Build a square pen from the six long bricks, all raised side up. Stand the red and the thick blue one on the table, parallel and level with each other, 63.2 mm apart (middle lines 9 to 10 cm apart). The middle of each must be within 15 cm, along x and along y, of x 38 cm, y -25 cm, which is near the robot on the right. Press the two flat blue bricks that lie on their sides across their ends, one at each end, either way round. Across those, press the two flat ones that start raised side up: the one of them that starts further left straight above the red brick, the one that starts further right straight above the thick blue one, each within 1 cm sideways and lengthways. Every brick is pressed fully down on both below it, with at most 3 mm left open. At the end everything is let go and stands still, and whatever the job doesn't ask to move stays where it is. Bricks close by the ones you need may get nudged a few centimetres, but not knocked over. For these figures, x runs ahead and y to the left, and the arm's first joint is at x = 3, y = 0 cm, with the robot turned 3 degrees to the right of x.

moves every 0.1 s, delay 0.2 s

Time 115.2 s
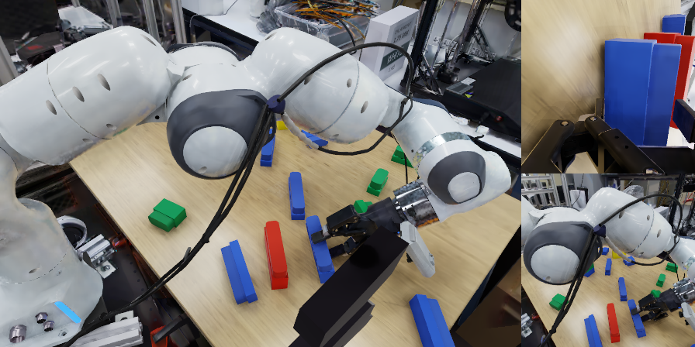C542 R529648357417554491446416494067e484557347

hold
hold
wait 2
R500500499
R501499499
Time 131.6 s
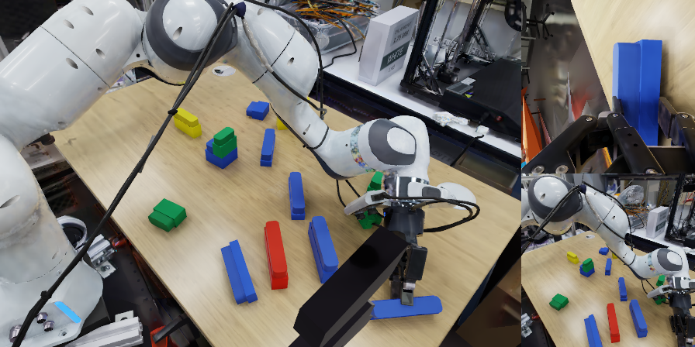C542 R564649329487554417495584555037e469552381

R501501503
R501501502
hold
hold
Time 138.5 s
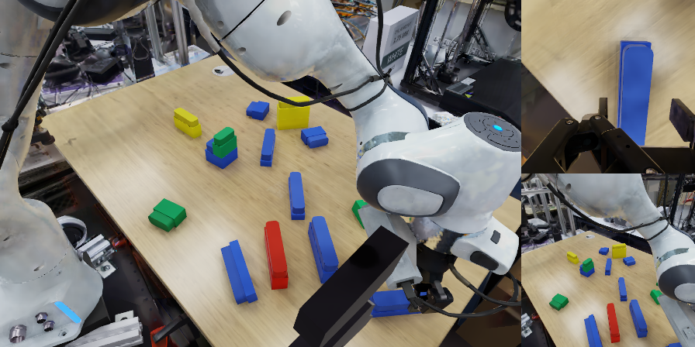C542 R564643330500600500490500599061e463516345

R506519500
R507516501
R507513503
R508511504
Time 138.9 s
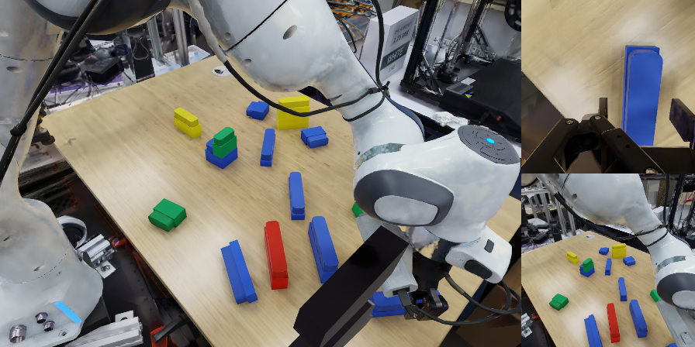C542 R563648329499600499490501599061e465518346

R508510504
R508510504
R509508504
R509507504
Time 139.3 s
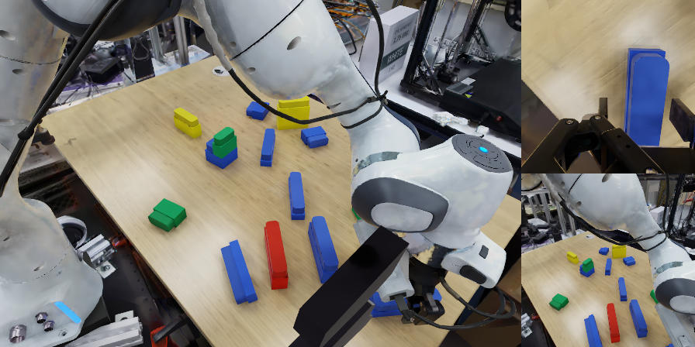C542 R563651329499600498489502599061e466520346

R509506504
R509505505503501499484
R509503505503501499484
R509502505503501499486
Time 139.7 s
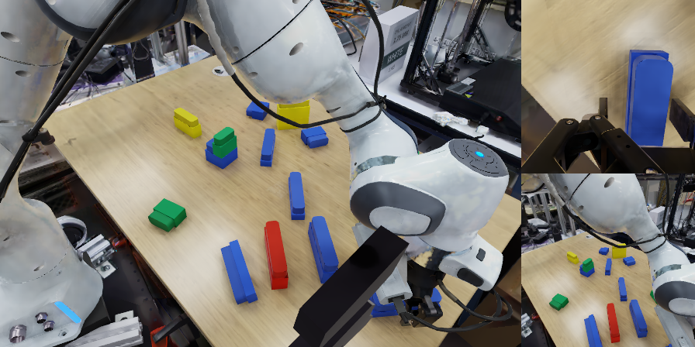C542 R563653328499600498489502599060e467521346

R509502505503501499500
R509502504503501499500
R508502503
R505502501
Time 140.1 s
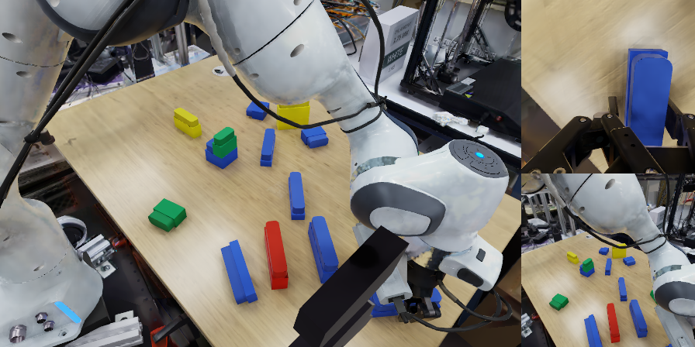C542 R564653329499600498490502599045e467521346

R503501500
hold
hold
R498499501
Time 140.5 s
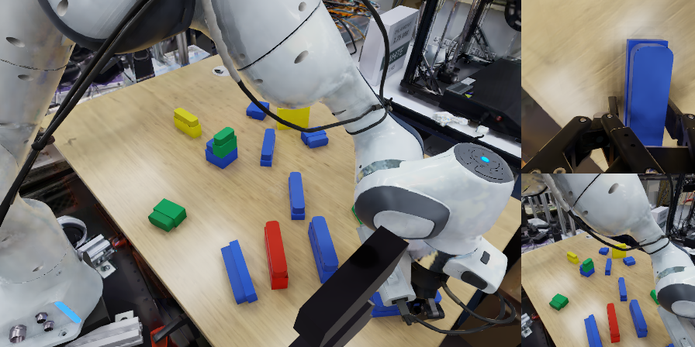C542 R566654329500600500491500600045e468522346

R498499501500499500460
R498499501500500500460
R498499500500500500460
R498499500500500500468
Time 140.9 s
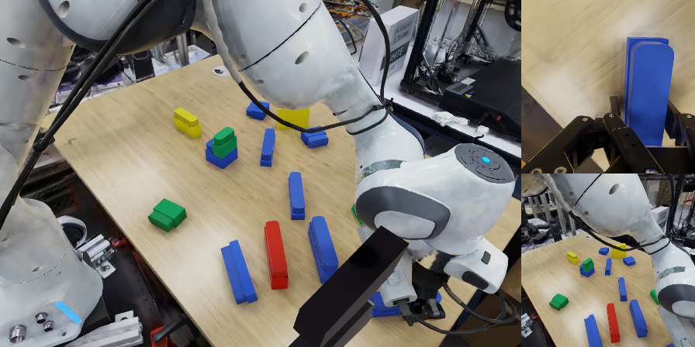C542 R566654330500600500490500599032e468523345

R498499500500500500468
R498499500500500500468
R498499500
R498499500
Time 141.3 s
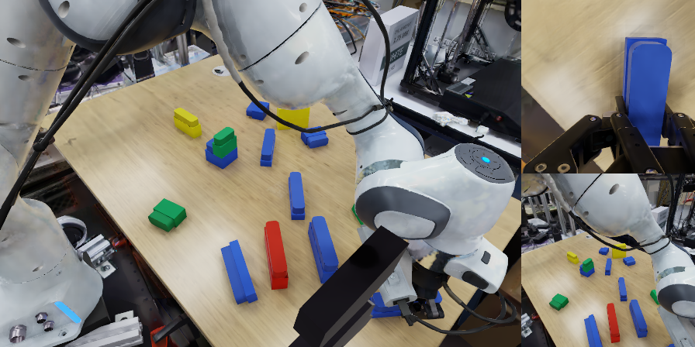C542 R566654330500600500490500599032e468522345

R498499500
R498499500
R498499500
R498499500
R498499500
R498499500
R498499500
R498499500
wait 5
